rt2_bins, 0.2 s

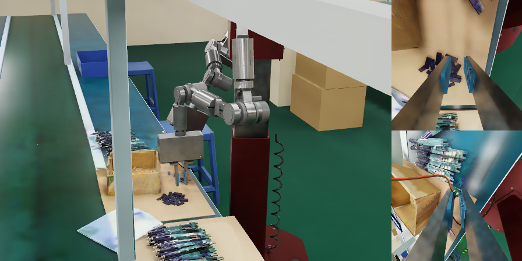R 264 -14 62, 43 22 -87, -70 -53 -48, 8. L 222 250 48, -1 0 -100, -97 -25 1, 20. Base. Camera 132 1939 845, 2 -94 -34, -100 -3 0

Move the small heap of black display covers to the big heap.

0 128 128 128 128 128 128 247 136 91 117 127 128 128 189 128 128 128
